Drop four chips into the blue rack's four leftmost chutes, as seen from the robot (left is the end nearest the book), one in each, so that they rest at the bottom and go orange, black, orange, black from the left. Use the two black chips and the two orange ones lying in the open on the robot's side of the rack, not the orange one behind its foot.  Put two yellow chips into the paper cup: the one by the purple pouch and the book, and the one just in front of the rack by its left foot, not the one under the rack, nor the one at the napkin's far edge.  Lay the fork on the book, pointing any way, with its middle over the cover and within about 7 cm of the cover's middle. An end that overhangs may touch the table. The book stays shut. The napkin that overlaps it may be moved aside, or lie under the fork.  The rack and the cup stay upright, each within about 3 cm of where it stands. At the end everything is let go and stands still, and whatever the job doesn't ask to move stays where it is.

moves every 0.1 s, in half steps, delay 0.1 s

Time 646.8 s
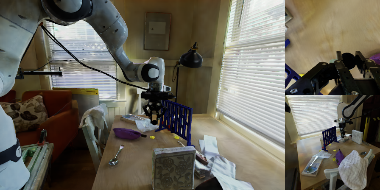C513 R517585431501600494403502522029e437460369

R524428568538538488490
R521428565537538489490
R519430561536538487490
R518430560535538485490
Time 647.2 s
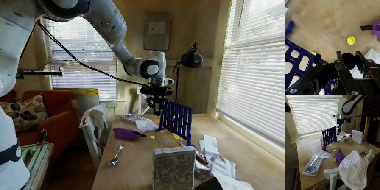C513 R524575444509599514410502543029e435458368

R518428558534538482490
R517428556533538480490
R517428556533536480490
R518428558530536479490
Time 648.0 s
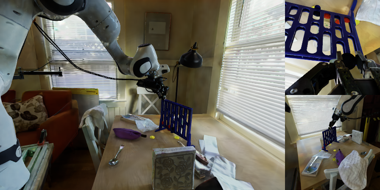C513 R533556465539585536432500574029e430456372

R540488529517532473490
R539508521514526477490
R538516514509520481490
R537514511506516484490
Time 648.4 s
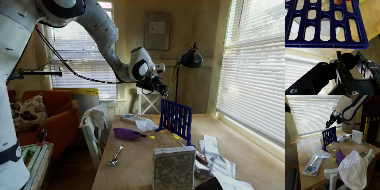C513 R537554470554576536445499584029e426458381

R531510507504510488490
R526504506502506490490
R523504503501502491490
R520504502501502491490
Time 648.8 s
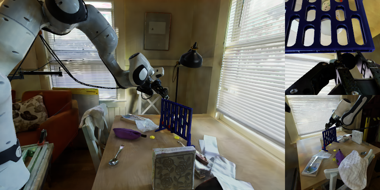C513 R539558471559573535450499586029e426461387

R518504501500502494490
R516502502500502494490
R514496503
R512496502
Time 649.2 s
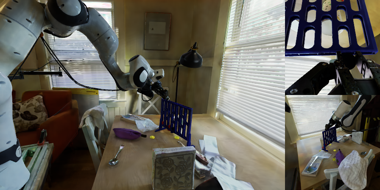C513 R540560471560572535450499587029e426463388

R511496500
R511496500
R511496500
R509496501
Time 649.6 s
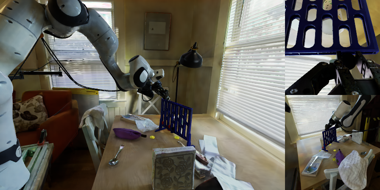C513 R541560471561571535451500587029e426463389

R504494500
R503494501
R500494500
R500496500
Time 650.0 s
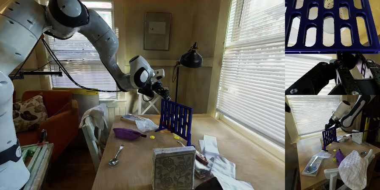C513 R542559472562571534451501587029e426464390

hold
hold
hold
hold
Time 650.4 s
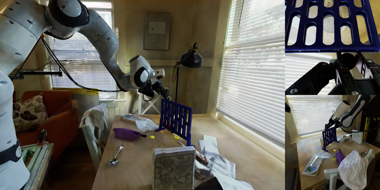C513 R542559472562571534451500587029e426464390

R495506498
R492510497
R492510497
R492510497
R493508494
R493506494
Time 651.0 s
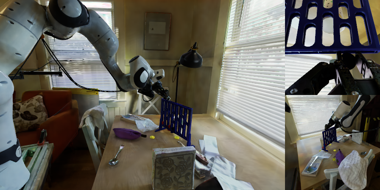C513 R542560472562571535451500587029e426464390

R495506493
R496506495
R496506495
R496506495
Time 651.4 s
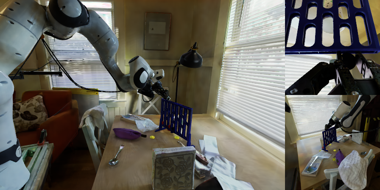C513 R542560472562570535451500587029e425464390

R496506495
R496506495
R496506495
R496506495
R496506495
R498500496
R499492498
R499494498
R499494498
R499494498
R499494498
R499494498
R499494498
R499494498
R500494500
R502488504
R502488506
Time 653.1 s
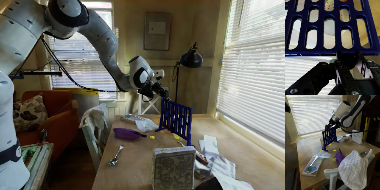C513 R542560471561571534451500587029e425464390

R502490506
R502494504
R502498504
hold
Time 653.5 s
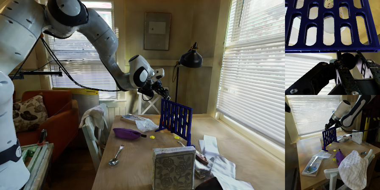C513 R542559471562571534451500587028e425463390

hold
hold
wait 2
R504502500
R505502502
